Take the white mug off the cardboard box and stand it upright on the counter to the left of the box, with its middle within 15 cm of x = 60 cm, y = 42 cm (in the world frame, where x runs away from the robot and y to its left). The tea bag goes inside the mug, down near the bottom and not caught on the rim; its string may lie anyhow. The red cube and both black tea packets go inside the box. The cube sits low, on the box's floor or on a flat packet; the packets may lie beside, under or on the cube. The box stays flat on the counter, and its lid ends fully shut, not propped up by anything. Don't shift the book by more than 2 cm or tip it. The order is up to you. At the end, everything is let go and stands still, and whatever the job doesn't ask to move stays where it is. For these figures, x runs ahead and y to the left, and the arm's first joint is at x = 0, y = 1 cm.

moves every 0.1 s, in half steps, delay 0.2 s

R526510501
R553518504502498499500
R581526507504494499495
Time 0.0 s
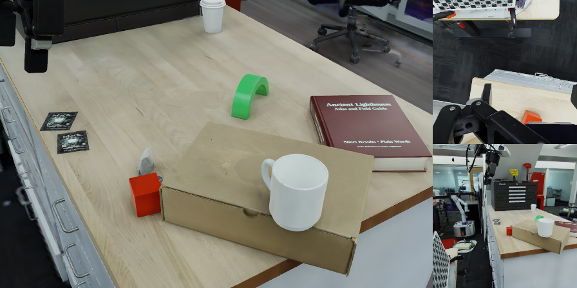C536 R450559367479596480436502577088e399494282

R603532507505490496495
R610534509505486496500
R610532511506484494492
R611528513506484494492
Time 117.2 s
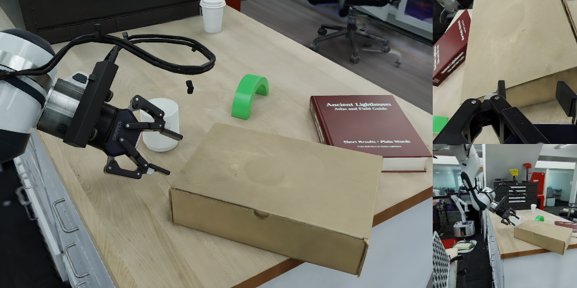C536 R487623412587550505469562428060e418505325

R501498496
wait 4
R477488502
R457478505
R439452503498500501508
R427430493498502501508
R423406481496502501516
R424390468494502502510
R427382458494502502518
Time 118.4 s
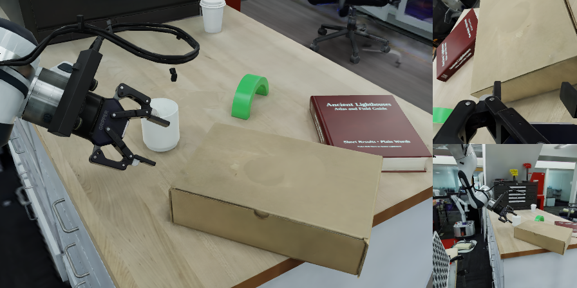C536 R478616415587549507470563429070e415503321

R428380454492502503510
R447416460492502503509
R466452466493500505500
R483486472493500505500
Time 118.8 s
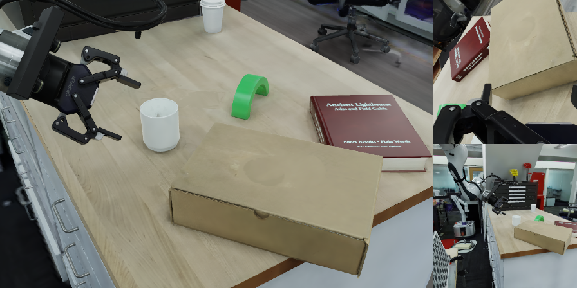C536 R469599413587548507470564429088e411499312

R493504475491502505500
R493510481491502505500
R495508485493502505500
R496504489495502504500
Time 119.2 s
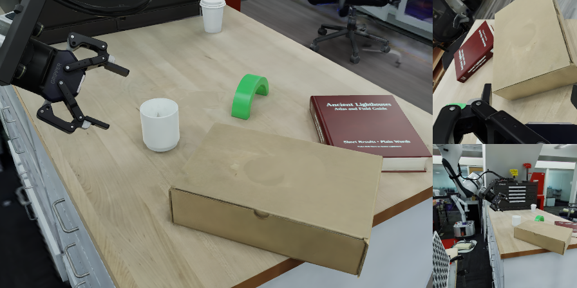C536 R467597411587548507470563428088e409497307

R497500492
R498498494
R499496498
R499496498
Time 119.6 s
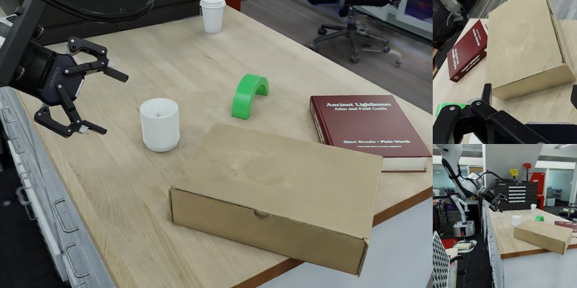C536 R467598409586550505469561427088e409497307

hold
hold
hold
hold
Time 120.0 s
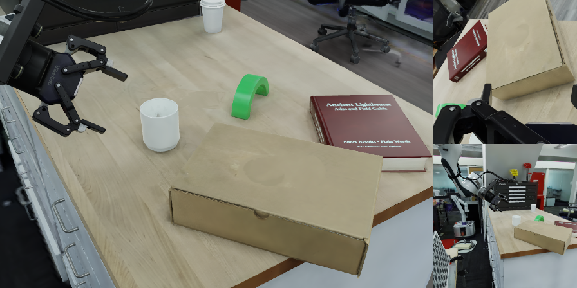C536 R467597409586550505469561427088e409497306

hold
hold
hold
hold
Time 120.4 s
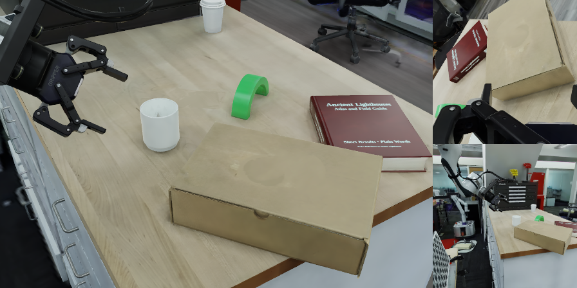C536 R467597409586550505469561427088e409497306

hold
hold
hold
hold
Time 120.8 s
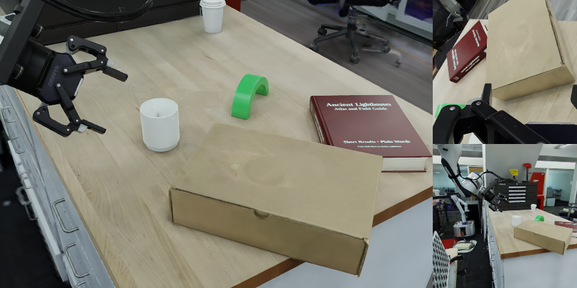C536 R467597409586550505469561427088e409497306

hold
hold
hold
hold
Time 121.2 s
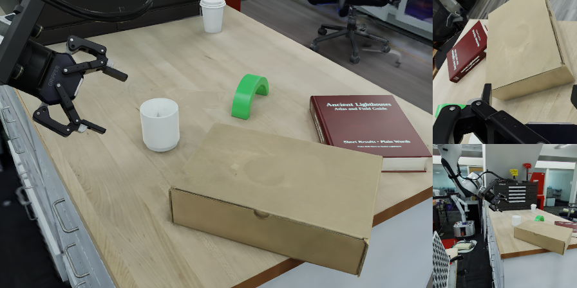C536 R467597409586550505469561427088e409497306

done
